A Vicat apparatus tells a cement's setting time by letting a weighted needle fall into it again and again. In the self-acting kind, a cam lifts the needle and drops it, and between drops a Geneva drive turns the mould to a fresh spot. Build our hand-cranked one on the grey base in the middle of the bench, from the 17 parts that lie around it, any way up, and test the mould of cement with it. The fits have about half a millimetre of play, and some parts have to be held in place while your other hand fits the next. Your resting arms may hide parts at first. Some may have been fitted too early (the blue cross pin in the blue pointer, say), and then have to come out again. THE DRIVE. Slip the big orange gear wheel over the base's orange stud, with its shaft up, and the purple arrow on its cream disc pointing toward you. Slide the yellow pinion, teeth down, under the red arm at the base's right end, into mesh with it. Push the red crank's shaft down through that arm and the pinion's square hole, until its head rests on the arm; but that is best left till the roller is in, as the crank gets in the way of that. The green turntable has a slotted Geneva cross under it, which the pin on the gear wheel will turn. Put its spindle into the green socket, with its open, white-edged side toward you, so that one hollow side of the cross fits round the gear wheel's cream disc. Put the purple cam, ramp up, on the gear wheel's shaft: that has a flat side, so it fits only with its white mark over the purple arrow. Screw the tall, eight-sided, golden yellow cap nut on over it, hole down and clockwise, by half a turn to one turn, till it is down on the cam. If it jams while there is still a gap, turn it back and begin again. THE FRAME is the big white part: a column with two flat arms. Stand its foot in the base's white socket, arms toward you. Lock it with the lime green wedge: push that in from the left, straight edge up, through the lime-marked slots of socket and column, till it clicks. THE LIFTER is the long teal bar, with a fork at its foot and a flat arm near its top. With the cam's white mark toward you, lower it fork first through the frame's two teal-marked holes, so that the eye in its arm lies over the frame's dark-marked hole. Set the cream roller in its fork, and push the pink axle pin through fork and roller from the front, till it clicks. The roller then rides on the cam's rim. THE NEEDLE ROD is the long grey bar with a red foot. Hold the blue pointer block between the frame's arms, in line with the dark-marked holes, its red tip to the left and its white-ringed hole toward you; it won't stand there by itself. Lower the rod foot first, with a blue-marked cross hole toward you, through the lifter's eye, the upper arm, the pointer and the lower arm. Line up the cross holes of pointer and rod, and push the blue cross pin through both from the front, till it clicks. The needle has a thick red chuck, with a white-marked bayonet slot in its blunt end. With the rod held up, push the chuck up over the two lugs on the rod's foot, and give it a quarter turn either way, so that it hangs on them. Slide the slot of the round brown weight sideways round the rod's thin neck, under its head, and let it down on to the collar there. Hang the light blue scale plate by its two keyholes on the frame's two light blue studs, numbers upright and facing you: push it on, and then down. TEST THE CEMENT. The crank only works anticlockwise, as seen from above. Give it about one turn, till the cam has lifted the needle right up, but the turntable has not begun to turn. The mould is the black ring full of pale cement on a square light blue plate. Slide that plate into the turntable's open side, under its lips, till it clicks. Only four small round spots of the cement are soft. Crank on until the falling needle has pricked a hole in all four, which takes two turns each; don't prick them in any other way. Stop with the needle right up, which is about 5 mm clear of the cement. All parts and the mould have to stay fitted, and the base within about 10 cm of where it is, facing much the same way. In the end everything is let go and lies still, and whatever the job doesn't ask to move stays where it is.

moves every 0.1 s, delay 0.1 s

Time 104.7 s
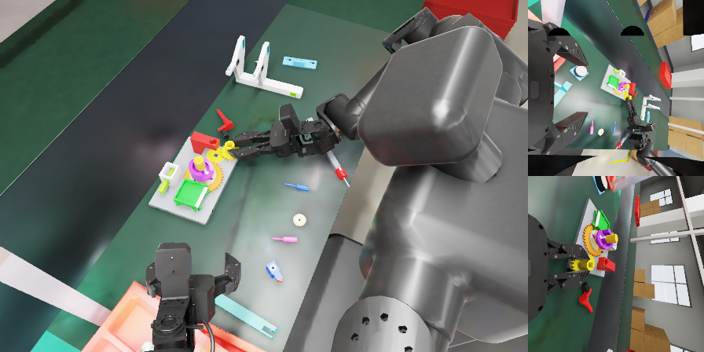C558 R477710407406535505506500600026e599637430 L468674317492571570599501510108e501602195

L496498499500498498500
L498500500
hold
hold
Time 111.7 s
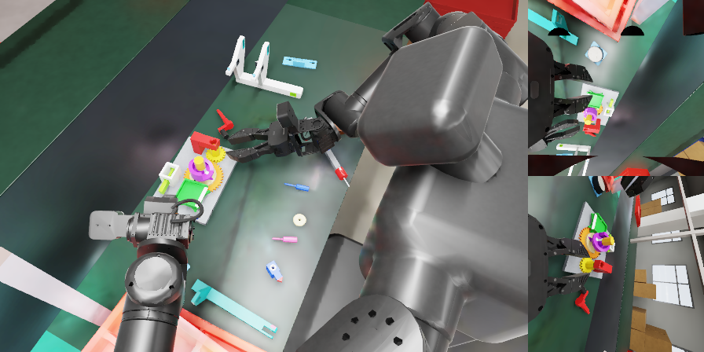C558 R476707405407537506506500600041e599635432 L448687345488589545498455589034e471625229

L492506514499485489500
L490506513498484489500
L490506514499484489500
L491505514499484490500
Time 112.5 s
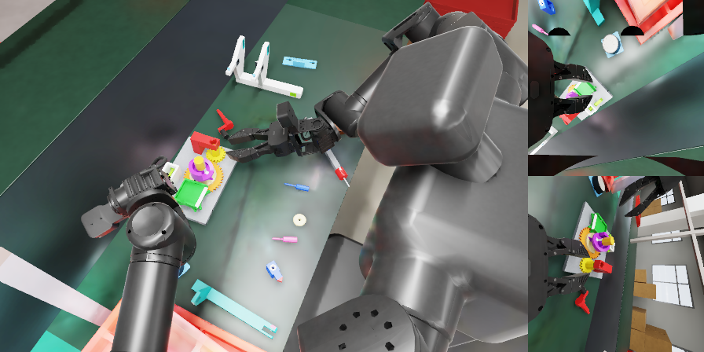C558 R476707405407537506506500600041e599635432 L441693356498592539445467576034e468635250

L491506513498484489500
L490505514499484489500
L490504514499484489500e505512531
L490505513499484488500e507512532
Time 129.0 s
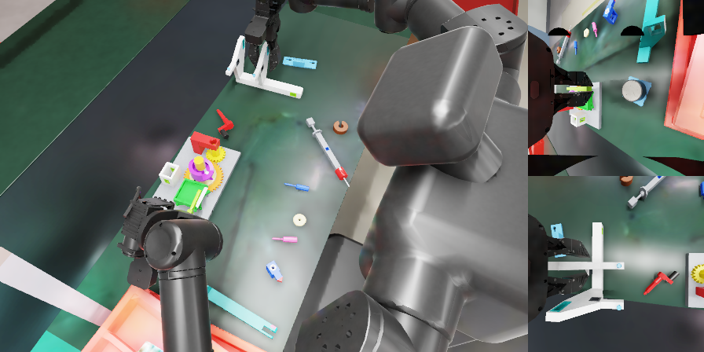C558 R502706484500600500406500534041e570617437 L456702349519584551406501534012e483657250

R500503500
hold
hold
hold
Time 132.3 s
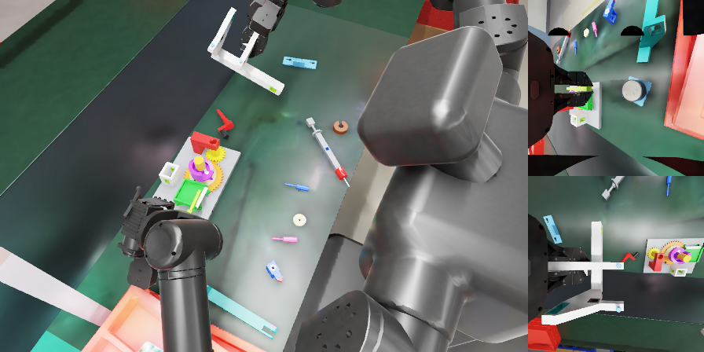C558 R488670461461591515415458532014e600605440 L456702349519584551406501534012e483657250

R481460463506499517490
R481459464506499517490
R481459464507499517490
R481458464507499517490
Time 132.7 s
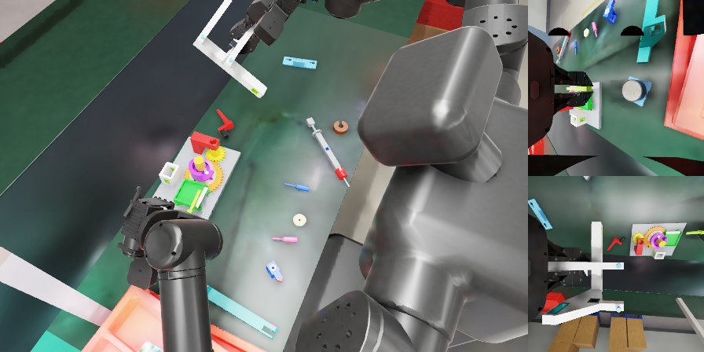C558 R480654447440577522428436527014e605603440 L456702349519584551406501534012e483657250

R482469465506499516490
R482479467506499515490
R486490472504499510490
R486502471504499509490
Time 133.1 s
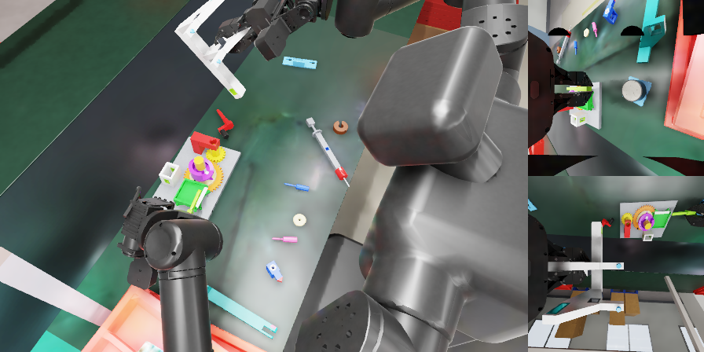C558 R474644434426562527442422522014e602604440 L456702349519584551406501534012e483657250

R483508470505500512490
R484515464504498511490
R485518465503498509490e473533497
R485517467503499510490e470537494
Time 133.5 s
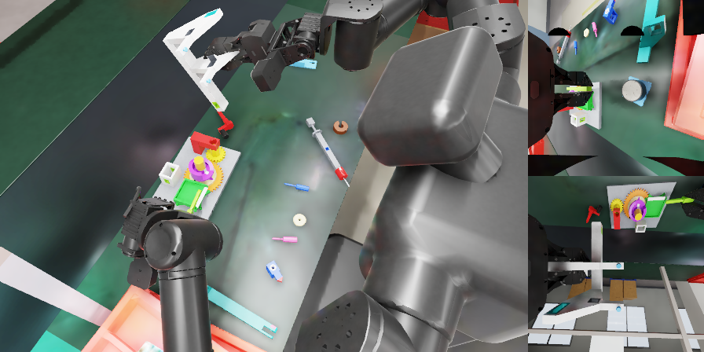C558 R467647424417547531456412516014e593612440 L456702349519584551406501534012e483657250

R485520464503499510490
R491514475502499506490
R490513476502499506490
R486510476504500511490
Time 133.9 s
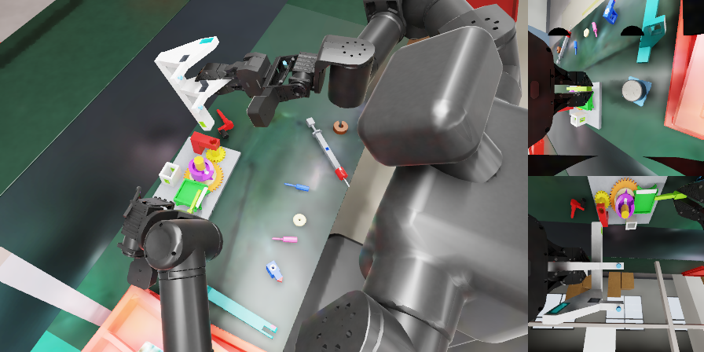C558 R462652415413535533467406512014e582624436 L456702349519584551406501534012e483657250

R484517465504498511490
R492515477502499506490
R491512478502500506490e488529482
R486509475504500510490e485537475
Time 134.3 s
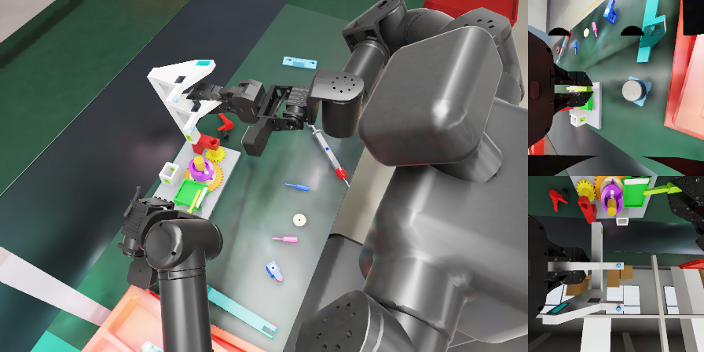C558 R457656405409522534479403507014e574635430 L456702349519584551406501534012e483657250

R485518466503499511490
R492513479502500507490
R493511481502500505490
R491506481503500508490
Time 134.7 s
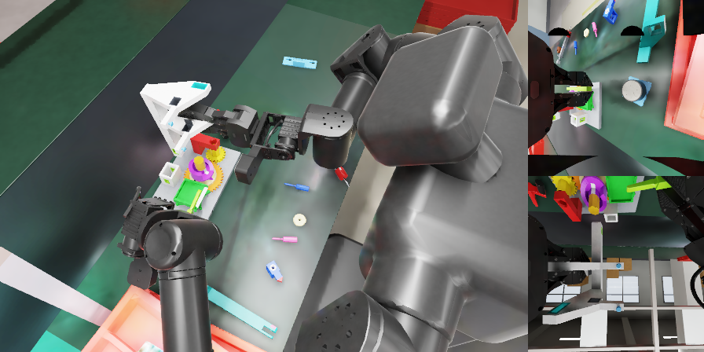C558 R452662396407511535490401503014e570647421 L456702349519584551406501534012e483657250

R491510478502499507490e499526475
R494508483501500506490e503523478
R496506489501501505490
R497505491501500503490
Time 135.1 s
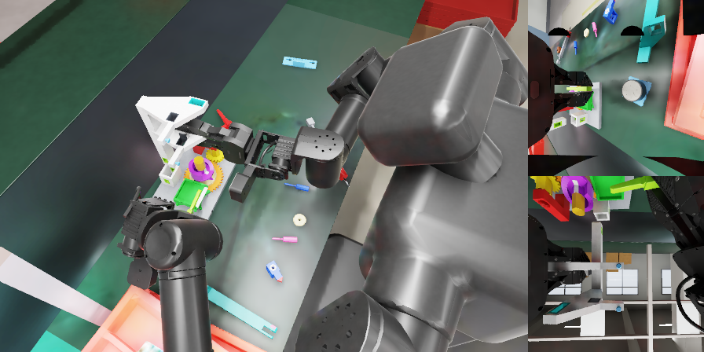C558 R449665390406504535496400501014e570653415 L456702349519584551406501534012e483657250

R498504495
R499503497e508510491
R500504497500500502490e510511490
R501506497
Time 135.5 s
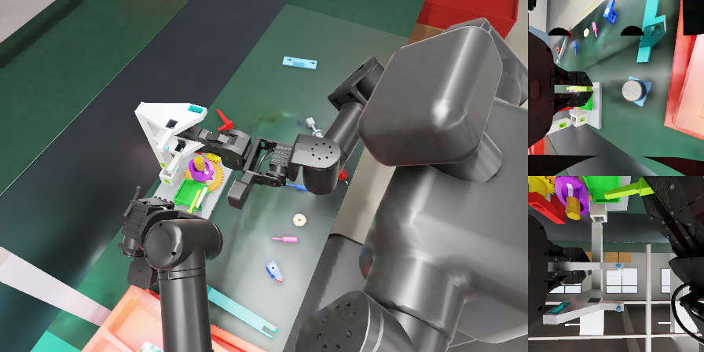C558 R448668389406502534498400500014e571657412 L456702349519584551406501534012e483657250

R500505497
R499501496
R500498497
R500497498e504504496
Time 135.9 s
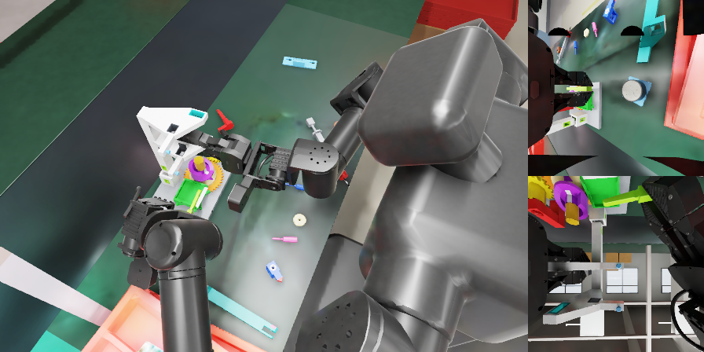C558 R448671388406502535498400501014e572659409 L456702349519584551406501534012e483657250

R500497498e504504496
R501497498
R500496497
R500496498
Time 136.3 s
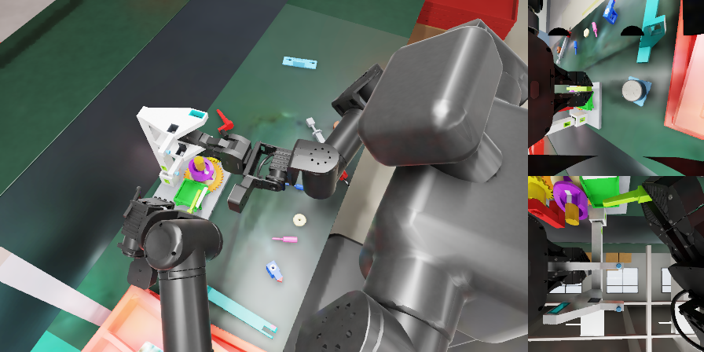C558 R448671388406502535499400501014e573659409 L456702349519584551406501534012e483657250

R500497499
hold
hold
hold
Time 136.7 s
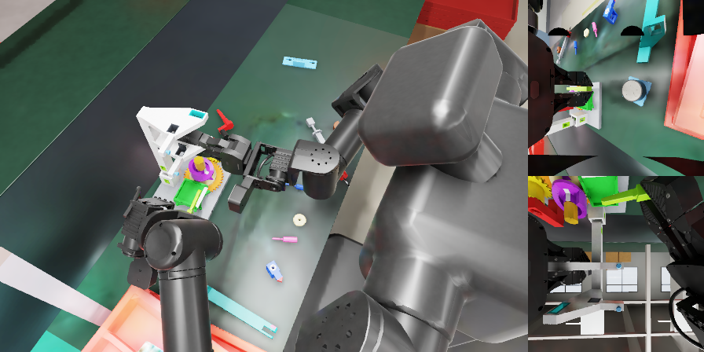C558 R448670388406501535499400501014e573660409 L456702349519584551406501534012e483657250

hold
R501502499501499501490
R502505498
R502507500
R501507502
R500505501
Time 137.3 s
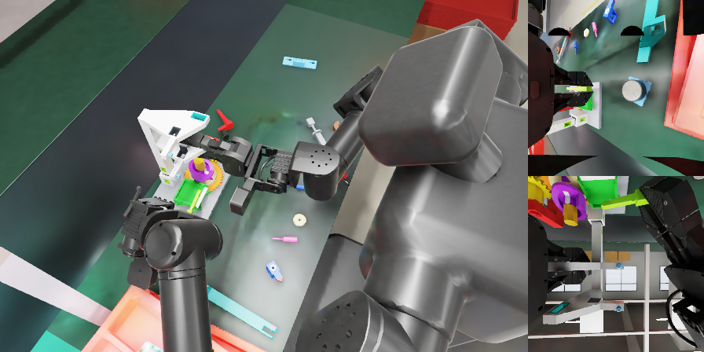C558 R449671387406499534501400500014e574660408 L456702349519584551406501534012e483657250

R500506501
R500504500
R500502500e504503497
Re504503497
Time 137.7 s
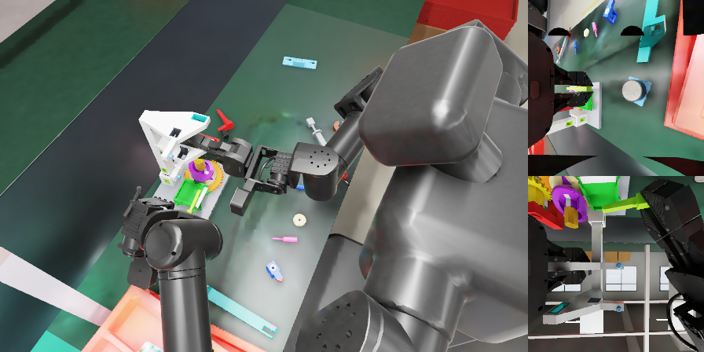C558 R449672387406499533500400499014e575661408 L456702349519584551406501534012e483657250

hold
hold
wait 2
R500503500501500500509
R500506500
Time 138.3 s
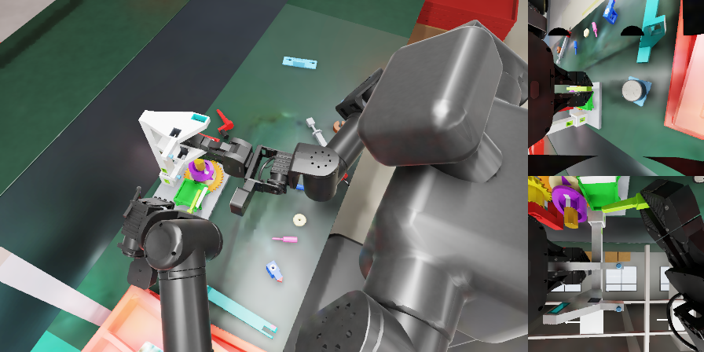C558 R449673387406499534500400500014e575661407 L456702349519584551406501534012e483657250

R500508500
R500510500
R501507501
R501503501
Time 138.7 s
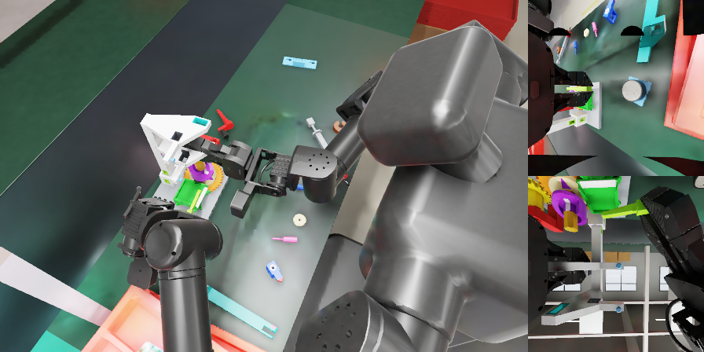C558 R449675387406499534501400499014e576662406 L456702349519584551406501534012e483657250

R500502501
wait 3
R501505501
R501508501
R500511500
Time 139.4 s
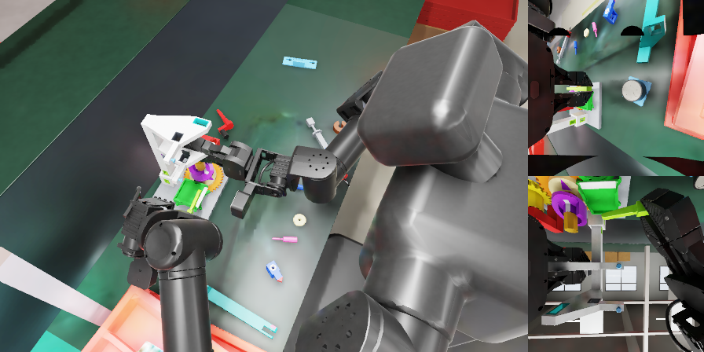C558 R449676387406498533501400499014e576662406 L456702349519584551406501534012e483657250

R500512500
R500507500
R500506500
R500507500
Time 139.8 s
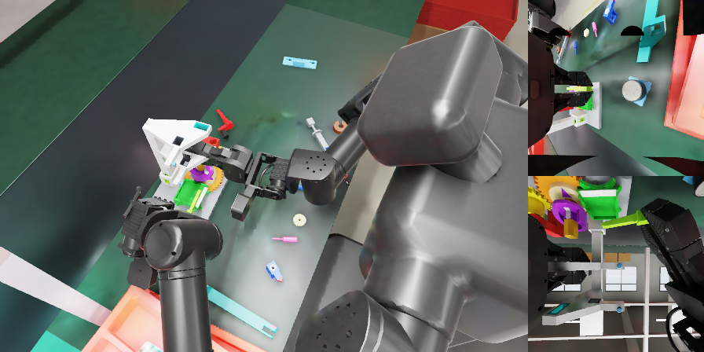C558 R449679387406499534501400499014e576663405 L456702349519584551406501534012e483657250

R500507500
R500508500
R500508500
R500506500
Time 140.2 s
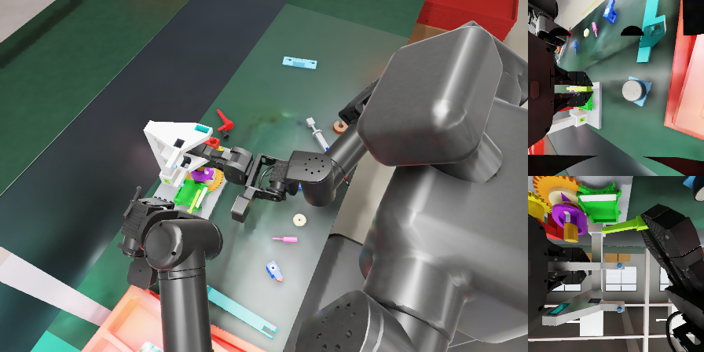C558 R449681387406498534501400499014e577663404 L456702349519584551406501534012e483657250

R500506500
R501506500
R501506500
R501506500
R500506500
R500505500
R501505500
R501505500
R501505500
R501504500
R501504500
R501504500
R501504500
R501504500
R501504500
R501501500
R501498500
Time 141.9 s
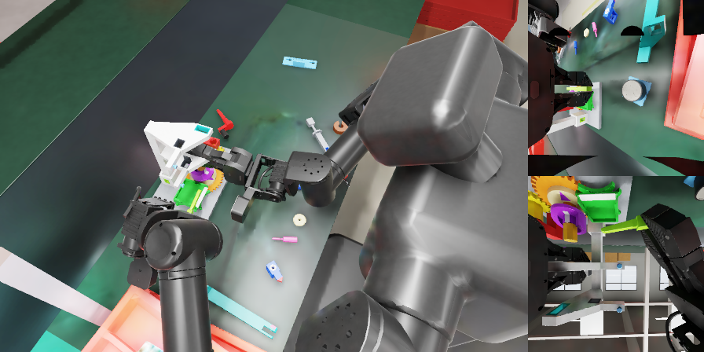C558 R448681387406498534501400499015e577664404 L456702349519584551406501534012e483657250

R501499499
R500501499
R501499499
R501496499
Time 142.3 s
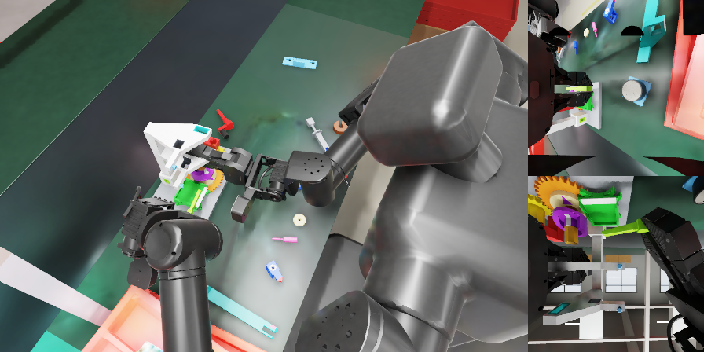C558 R448682387406500534499400499014e577663404 L456702349519584551406501534012e483657250

R501497499
R500497500
R500496500
R499496499
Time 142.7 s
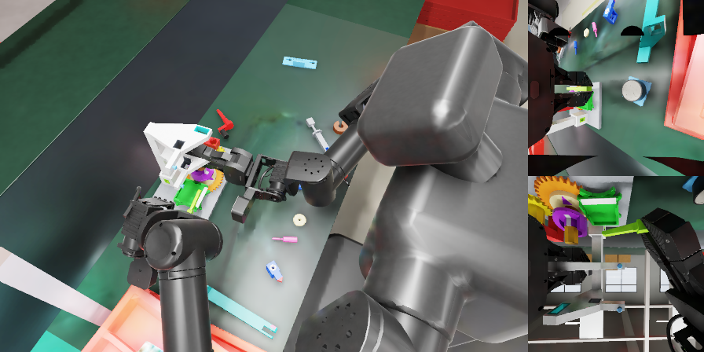C558 R449682387406500534500400499014e577664404 L456702349519584551406501534012e483657250

R500497499
R500498499
R500498499
R500498499
R500497499
R500497499
R500498499
R500498499
R500498500
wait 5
R500499500
R500500500
hold
hold
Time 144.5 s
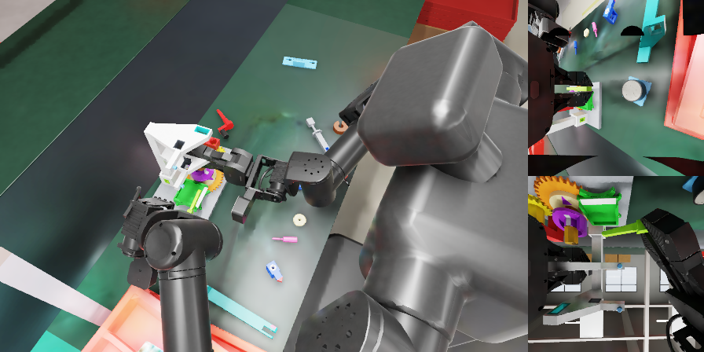C558 R449682387406499534500400499014e577664404 L456702349519584551406501534012e483657250

hold
hold
R500500500500500500516
R500500500500500500516
R500502500499500499512
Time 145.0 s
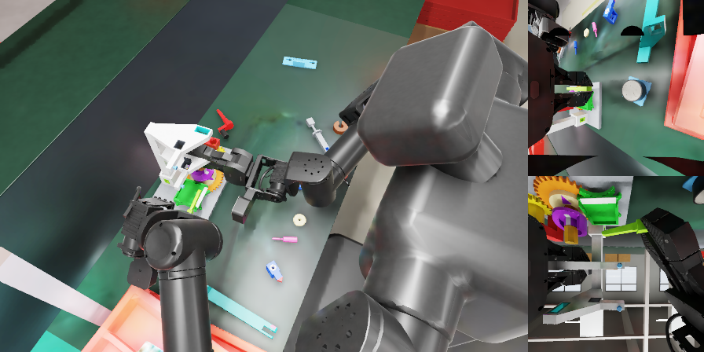C558 R449682387406499534501400499025e577664404 L456702349519584551406501534012e483657250

R500503500499500499505
R500502500
R500502500
hold
R507502498
R513501496
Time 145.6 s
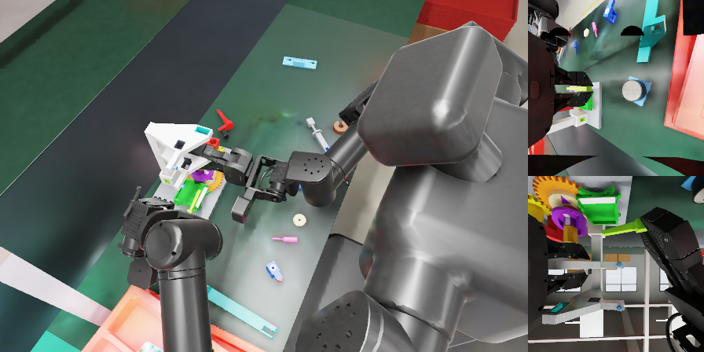C558 R449682387406499534501400500029e578664404 L456702349519584551406501534012e483657250

R525502491
R532502488
R522504490
R520503491
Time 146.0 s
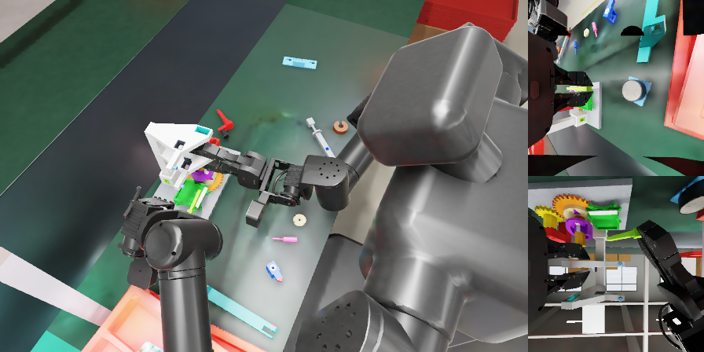C558 R459683383406500534500400500029e583664404 L456702349519584551406501534012e483657250

R523500492
R524503490
R514502494
R511501495e514503495
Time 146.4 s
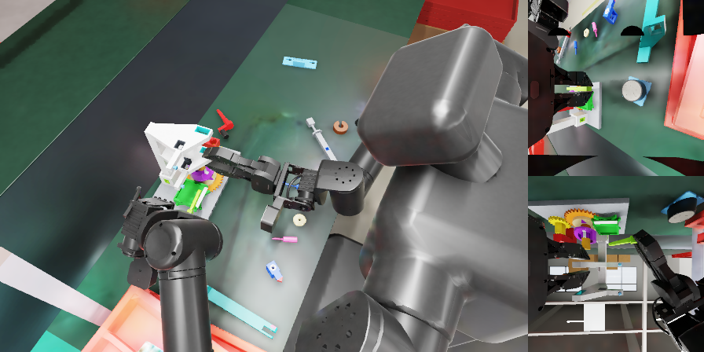C558 R466682381406500534500400500029e588665404 L456702349519584551406501534012e483657250

R512500496e516503494
R513504496
R510502497
R509501498
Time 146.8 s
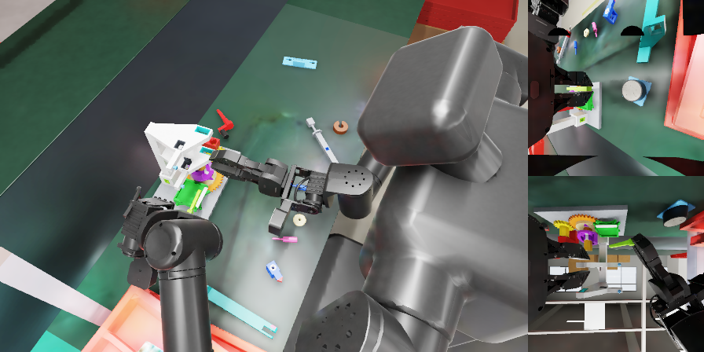C558 R470682379406499534500400500029e592665402 L456702349519584551406501534012e483657250

R509501497
R508500497
R508500497e512502495
R506501498e512502494
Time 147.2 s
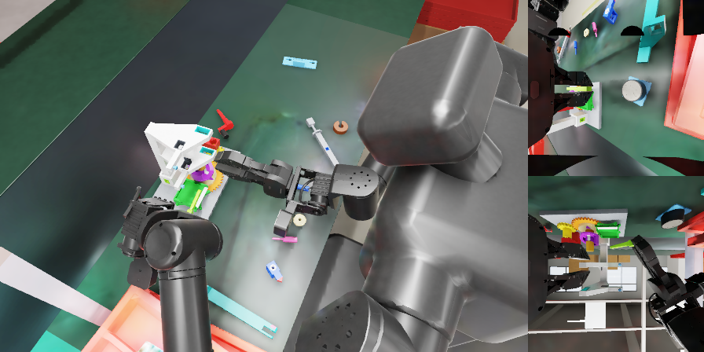C558 R473682378406499533501400499029e594666402 L456702349519584551406501534012e483657250

R504503500
hold
hold
hold
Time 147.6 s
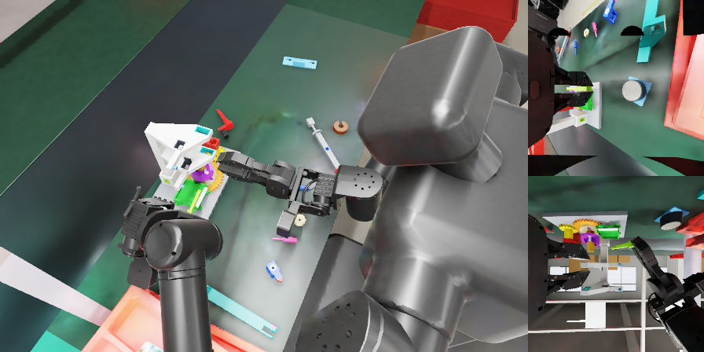C558 R474683378406500534500400499029e596666401 L456702349519584551406501534012e482656251

L487503506498500501490
L473507512496500502490
L471507514495500502490
L471508513495500501490
L469509514495500502490
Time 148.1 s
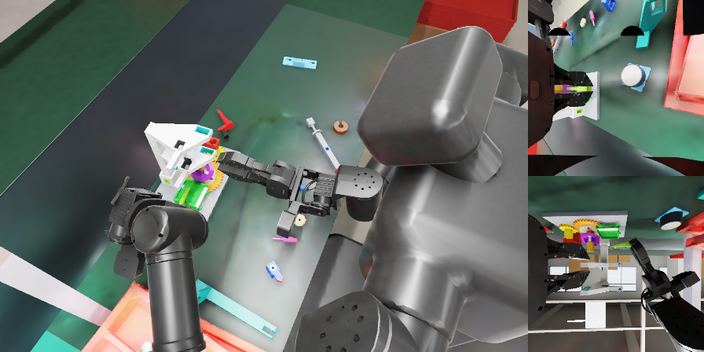C558 R474682378406500534500400499029e596666401 L446705354517587546406501534012e478653259

L470508512495499502490
L475507511495499501490
L479507510496500501490
L482506508497500501490
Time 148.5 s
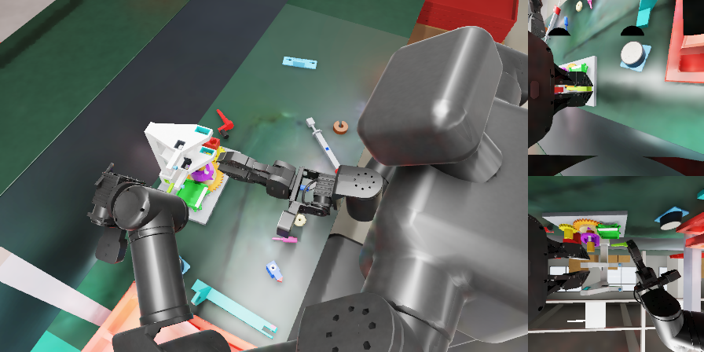C558 R474682378406500534500400499029e596666401 L435708358515590540406501534012e475649268

L486505506
L488504505498500501490
L493503503
L497504503
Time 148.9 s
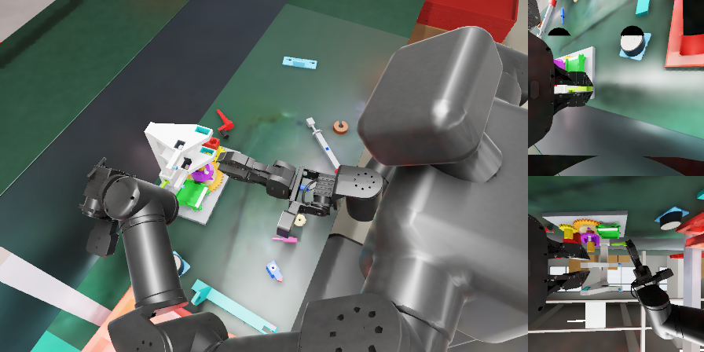C558 R474682378406500534500400499029e596666401 L430710360514592538406501534012e474647273

L499506503
L500507503
L500508503
L500508503
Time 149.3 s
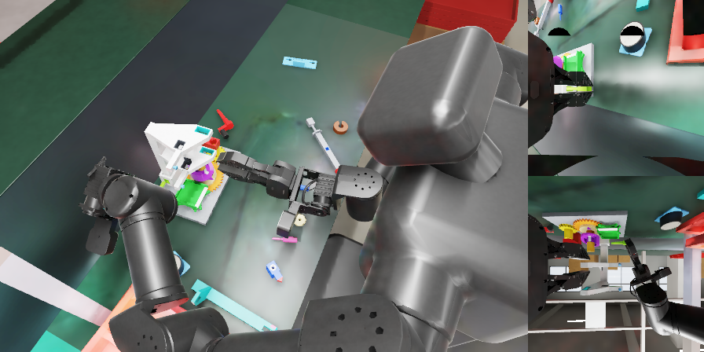C558 R474682378406500534500400499029e596666401 L429712361514592538406500534012e474647275

L501507502
L501504501
L501502501
L501501501
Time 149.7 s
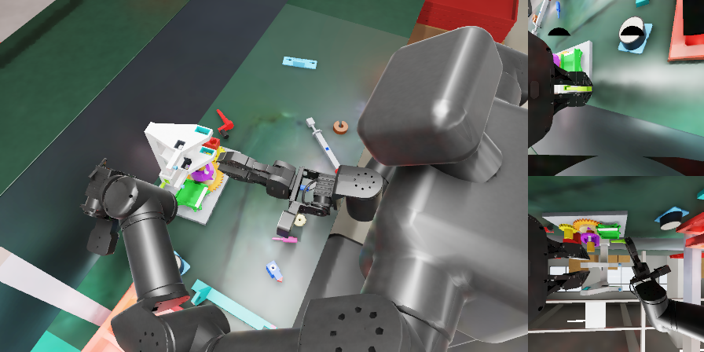C558 R474682378406500534500400499029e596666401 L429713361514592538406500533012e475647276

hold
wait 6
L502501502
L502501505
L502501505
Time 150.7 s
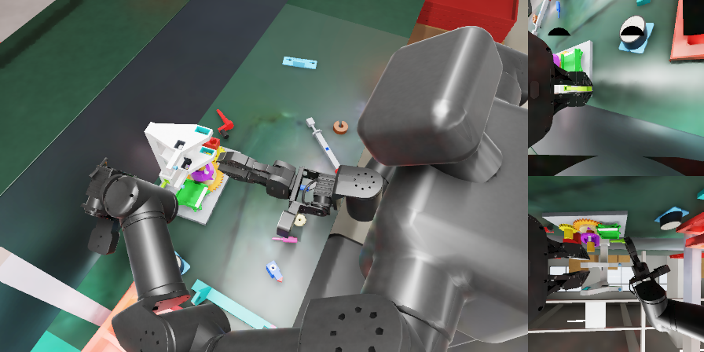C558 R474682378406500534500400499029e596666401 L430714363514592538406501534012e475647276

L501500503
L500499503
L501499504
L501499502
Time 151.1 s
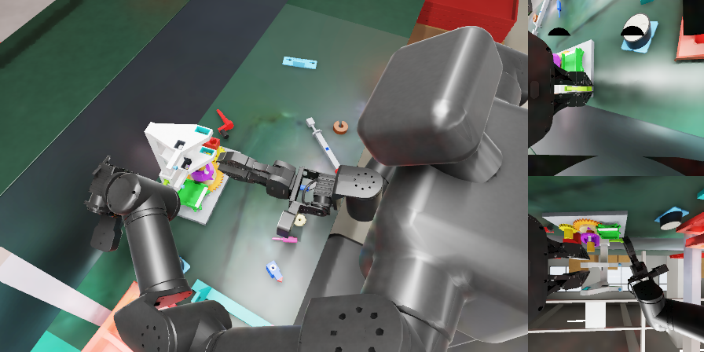C558 R474682378406500534500400499029e596666401 L430714364514592538406501534012e475647278

hold
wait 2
L500499503
L500499505
L500499506
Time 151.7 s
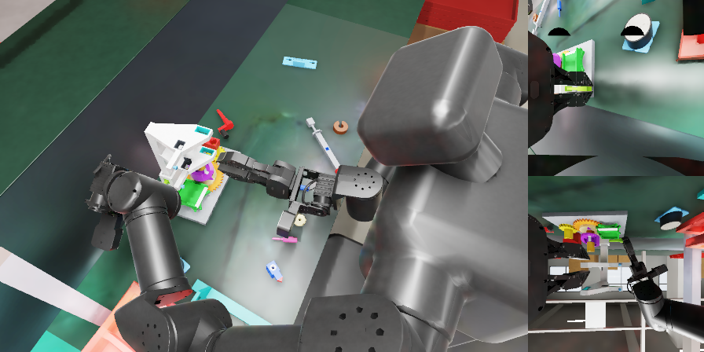C558 R474682378406500534500400499029e596666401 L431714365514592537406501534012e475647279

L500499505
L500499503
hold
hold
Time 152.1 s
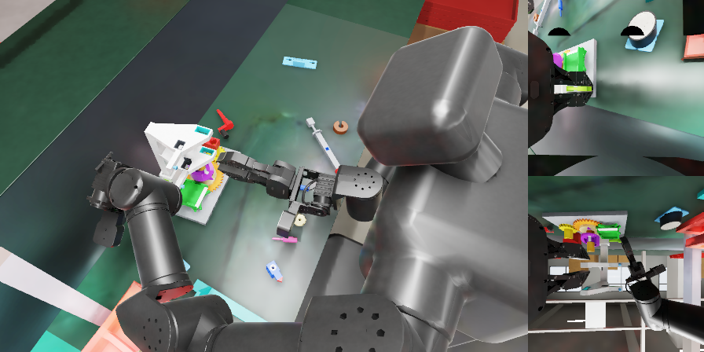C558 R474682378406500534500400499029e596666401 L431714366514592537406501534012e475646280

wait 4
L500500504
L502500507499500500490
L503500508
L503500508500501500490
L501500504
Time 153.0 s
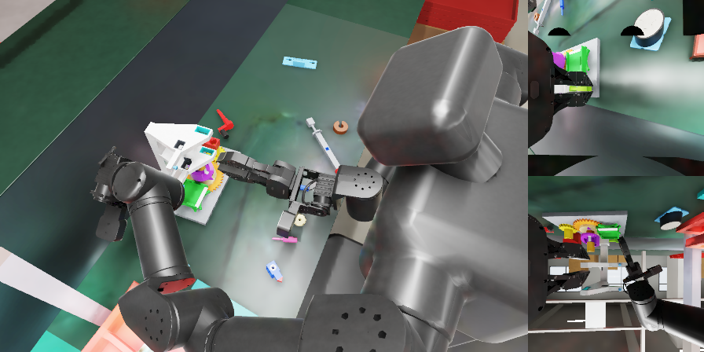C558 R474682378406500534500400499029e596666401 L432714369514592537406501534012e476646283

L501500503
L502500505
L503500505
L502501504
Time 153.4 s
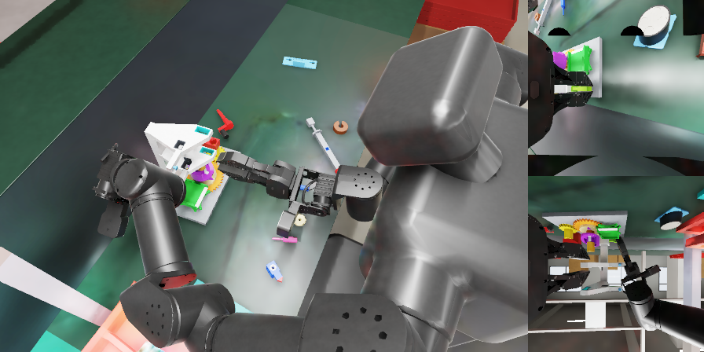C558 R474682378406500534500400499029e596666401 L433713371514592537406501535012e476645285

L502501504
L502501504
L502500504
L501500503
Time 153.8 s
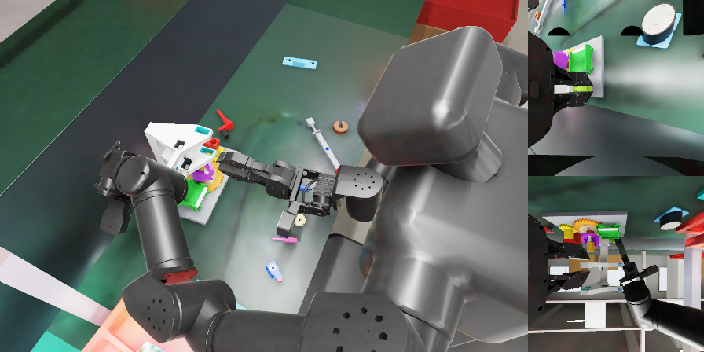C558 R474682378406500534500400499029e596666401 L433714373514592537406501534012e476645286

hold
hold
hold
L502501503
L503501506500499499490
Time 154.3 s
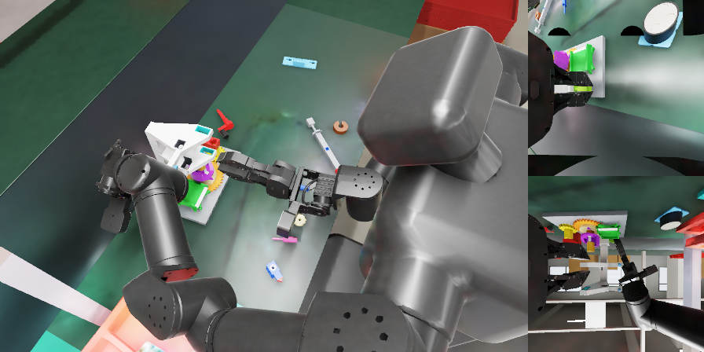C558 R474682378406500534500400499029e596666401 L434714373514592537406501534012e477645287

L503500505
L503500506
L505499509
L506498510
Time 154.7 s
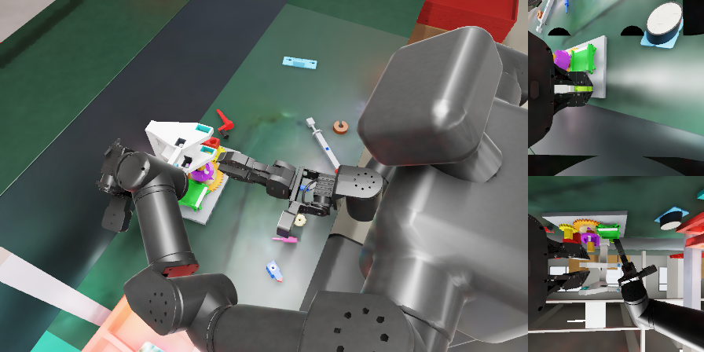C558 R474682378406500534500400499029e596666401 L434714374515592537406502533012e477644288

L508498511
L507498509
L506498508
L505498506
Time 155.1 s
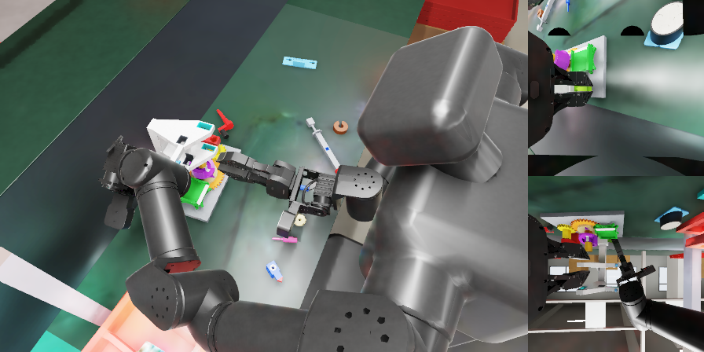C558 R474682378406500534500400499029e596666401 L434714375515592537405502532012e477644290

L505498506
L505498506
L505498506
L505498506
L504498505
L502499503
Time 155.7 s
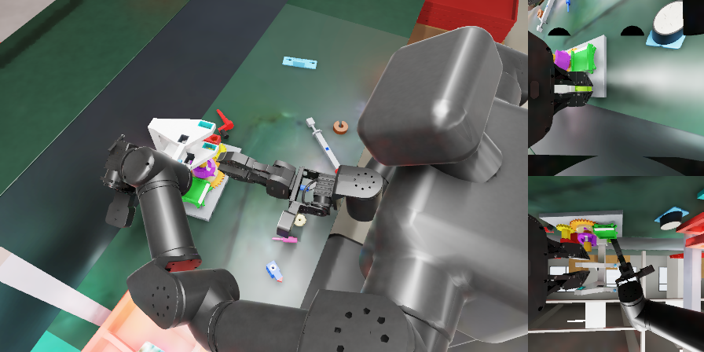C558 R474682378406500534500400499029e596666401 L435713376514592537406502533012e478644290

L501499502
L501499502
L501499502
L501499502
L501499501
L501499501
L501499501
L501499501
L501499501
L501499501
L503499503
L504498505
L505498507
L506498508502500500490
